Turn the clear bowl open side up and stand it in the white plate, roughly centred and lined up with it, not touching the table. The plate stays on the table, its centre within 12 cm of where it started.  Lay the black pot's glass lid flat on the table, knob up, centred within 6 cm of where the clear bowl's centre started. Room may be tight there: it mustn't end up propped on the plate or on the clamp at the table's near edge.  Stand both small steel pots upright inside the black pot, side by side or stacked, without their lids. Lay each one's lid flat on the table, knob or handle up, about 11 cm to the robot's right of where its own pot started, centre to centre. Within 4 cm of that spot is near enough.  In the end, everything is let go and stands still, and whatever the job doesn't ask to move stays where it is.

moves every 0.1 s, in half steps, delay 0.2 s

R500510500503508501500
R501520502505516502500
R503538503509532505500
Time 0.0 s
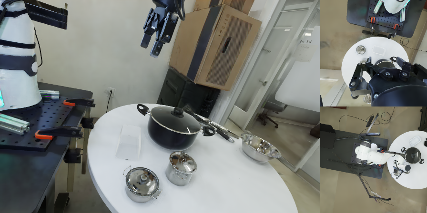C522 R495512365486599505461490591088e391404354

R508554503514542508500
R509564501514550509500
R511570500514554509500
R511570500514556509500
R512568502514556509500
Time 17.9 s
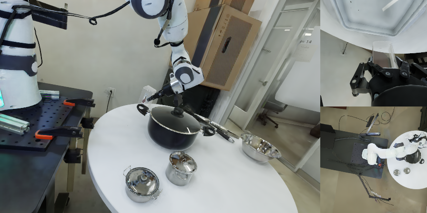C522 R506585478432571520468496405079e477470398

R496498517506498498490
R498500512
R502502506
R503502503
R503502503
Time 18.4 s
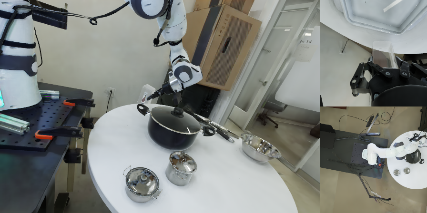C522 R505584481433571520471499404079e476470400

hold
hold
hold
hold
hold
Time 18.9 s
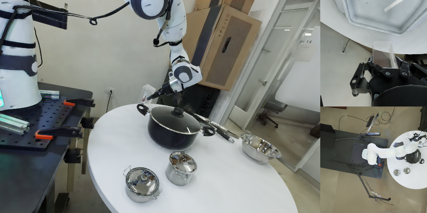C522 R505584482433571521470500405079e477470400

hold
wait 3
R497500499500500500514
R497498499500500500509
R497498499500500500509
hold
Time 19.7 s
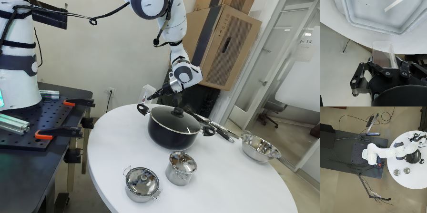C522 R505584482433571522469500405081e477470400

hold
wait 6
R510490498
R523486498
R532480494
R541476490
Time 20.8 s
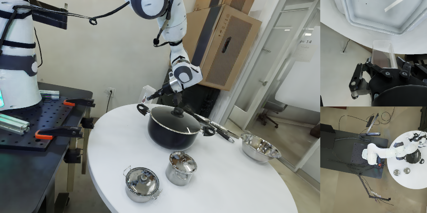C522 R506584482433571522469500405088e477470399

R544474487
R547474484
R551468482494496496500
R552464480492496490500
R534456482488496475500
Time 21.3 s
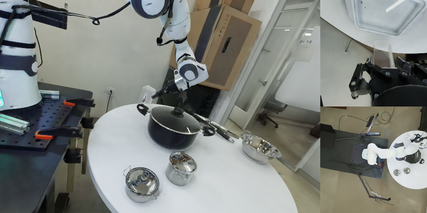C522 R513578480434571524468502405088e477469398

R513446484484496463500
R494440485480496454500
R478434483476498449500
R470434478474498446500
R467436470474500444500
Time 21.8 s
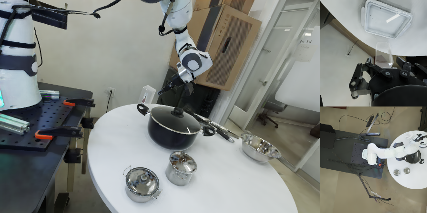C522 R519570481447582522469506405088e474458397

R463440467475502443460
R463444467478502444460
R460450470479502446460
R457454474481502445469
R449466479481504445479
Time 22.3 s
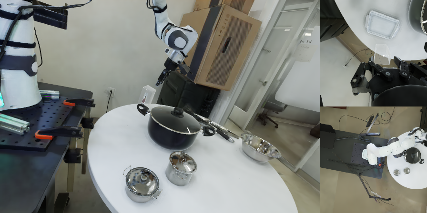C522 R514559480478597512472506404070e458434399

R440476485483504445488
R434484490484504444500
R432486492485502446500
R434488496488502447500
R437486499488504447500
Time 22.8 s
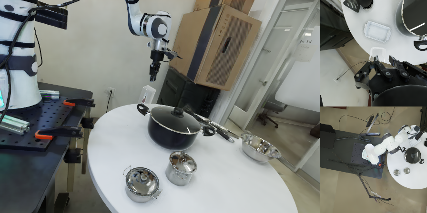C522 R504556477512599500475503403044e441422401

R449496503490504446500
R460506507490504446500
R473518508489504444500
R485528510488504442500
R495540515487504440500
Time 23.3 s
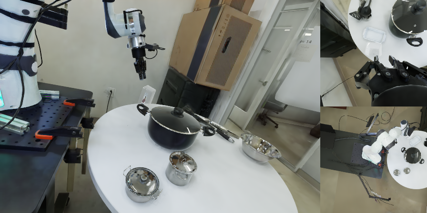C522 R490557475543590492476502403044e426419406

R502548521487502439500
R508554527487502439500
R515552537489500438500
R522536545494500451500
R525532548497498454500
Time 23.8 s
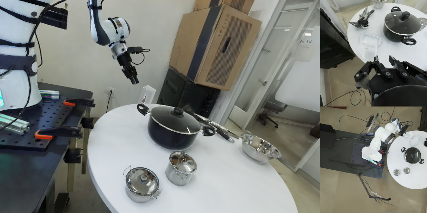C522 R484566471567572482476498403044e416425416

R529524547498498458500
R530520544499498460500
R526518545500496461500
R526512545502496467500
R528508545502496473500
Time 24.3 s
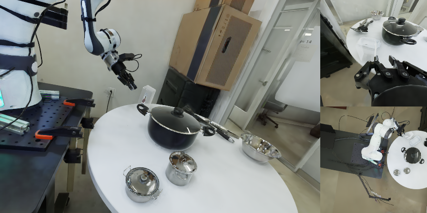C522 R484573470579557477474496403044e409436426

R532504543504496477500
R534502543504496477500
R533502541505496479500
R527498541505494481500
R521496541506494483500
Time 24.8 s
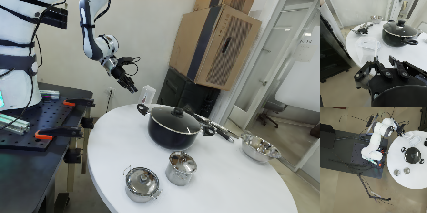C522 R486577470583550475474496404044e407442430

R519492542506494483500
R517490543507496484500
R517490543507496484500
R516490541507496484500
R512492536506496487500
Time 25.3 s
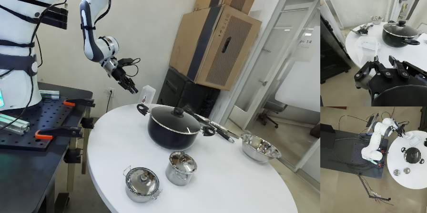C522 R487577471584549476474496403044e407444431

R508496525505496490500
R503500514502498495500
R501500504
hold
R501498497
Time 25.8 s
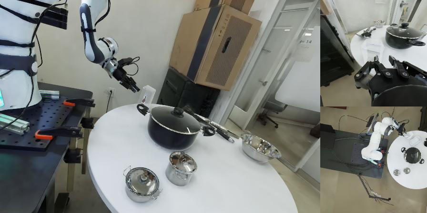C522 R489577476587544479476500403044e406446433

R500496496
R499498496
R497498497
R497498497
R497498497
R497498497
R497498497
R510506494
R526516490
R540524487501502502500
R551534487
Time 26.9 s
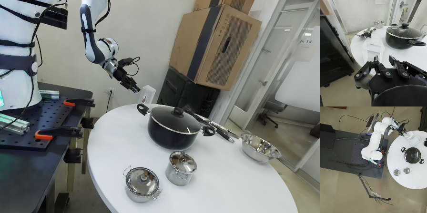C522 R489577476587543479476501403044e406447433

R553540488501502502500
R551544493
R537538501
R523530508
R511524513
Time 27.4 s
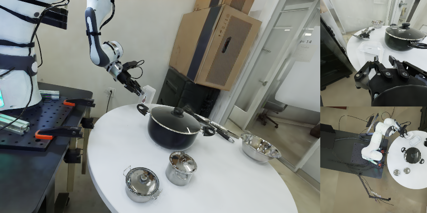C522 R497579472587544476474499403044e410449434

R508520514
R507518512503500501460
R506518510503500501460
R506516509502500499460
R506512504502500499469
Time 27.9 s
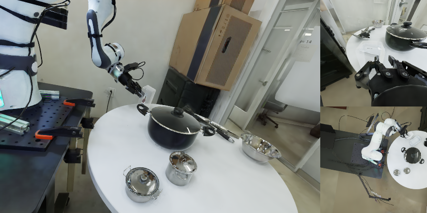C522 R498581472587544477474500403036e411450435

R504508500500500500478
R502502499500500500488
hold
hold
hold
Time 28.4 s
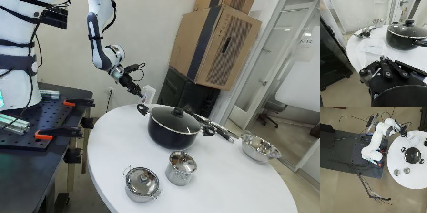C522 R499583473587544477474500403003e411452436

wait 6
R499474498
R499448498
R499428498
R496416495
R493430492
R491448488
R492466486
R492476486493500498497
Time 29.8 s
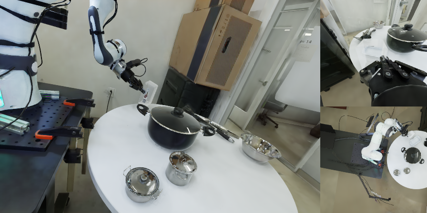C522 R500575475586545478474503404003e411447433

R493480488493498498497
R494482491
R494484496
R497488499
R500494500
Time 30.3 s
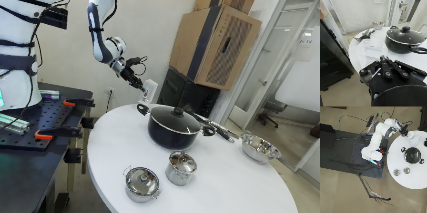C522 R499572473587544477474501403003e411444432

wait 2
R503504501
R503502501
R503502501
R503502501
R503502501
R503502501
R503502501
R503502501
R505504502509504501497
R508506503516508502497
R515508505528516506497
R518512508540520510497
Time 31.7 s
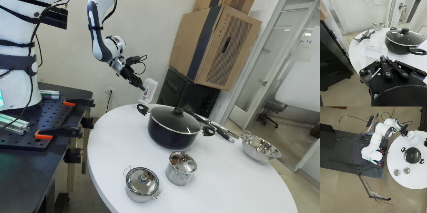C522 R499571473587544477474501403003e411443431

R521512509548524513497
R522512506553526516497
R520510507553528516497
R517510506553528516497
R515510505553528516497
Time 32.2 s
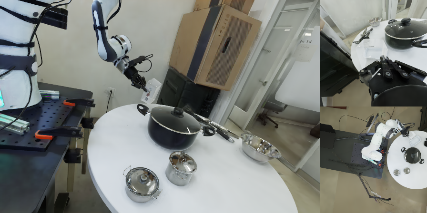C522 R504572474583552479463521409003e415442430

R513510506553530516497
R510510505552530516497
R510510503552530516497
R510510503552532518497
R510510503550534519497
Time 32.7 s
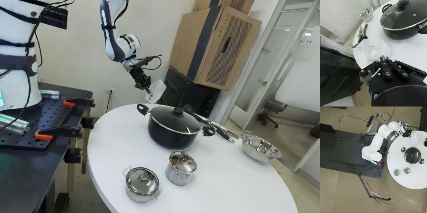C522 R509574475575564484448543427003e421439427

R512508502549536520497
R512508502547536520497
R511506506547538520497
R512506508545538521497
R513506510543540522497
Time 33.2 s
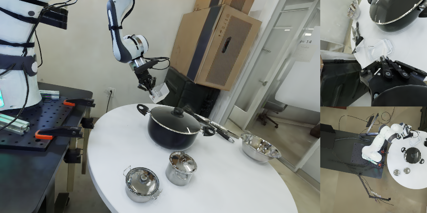C522 R513575475566574490431555453003e427438425

R511508513543540522497
R512508515540542521497
R513508516538542521497
R514506518538544521497
R514506520537544524497
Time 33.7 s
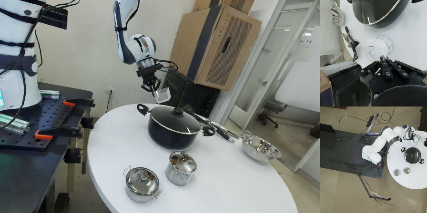C522 R517577474555583494417554484003e434438422

R516504519537544524497
R519504521537544522497
R521504520535542523497
R521504520535542523497
R519506521535542523497
